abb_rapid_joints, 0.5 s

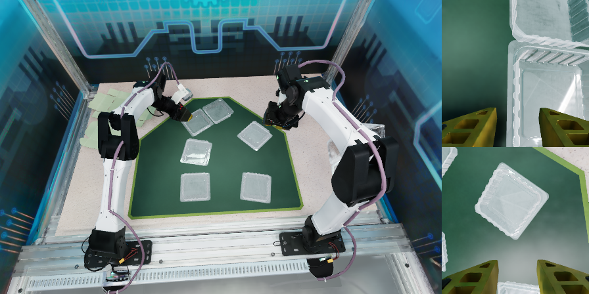R joints 11 95 85 -61 -6 26, 361 -213 166, 29 17 -94, -19 -95 -23, 29. L joints -11 149 129 -52 40 36, 530 96 33, 12 -67 -74, -82 -48 31, 33. Camera -136 -6 824, 53 -3 -85, -6 -100 0
T_ROB_R: MoveAbsJ [11.4,95.3,85.1,-61.2,-5.7,26.4], vmax, fine, tool0;
T_ROB_R: g_MoveTo 29.4;
T_ROB_L: MoveAbsJ [-10.7,148.9,129.1,-51.6,39.8,35.8], vmax, fine, tool0;
T_ROB_L: g_MoveTo 33.5;

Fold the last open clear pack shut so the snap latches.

T_ROB_R: MoveAbsJ [11.4,95.3,85.1,-60.9,-5.7,26.4], vmax, fine, tool0;
T_ROB_R: g_MoveTo 30.0;
T_ROB_L: MoveAbsJ [-11.2,150.9,131.2,-51.4,38.9,35.4], vmax, fine, tool0;
T_ROB_L: g_MoveTo 0.0;
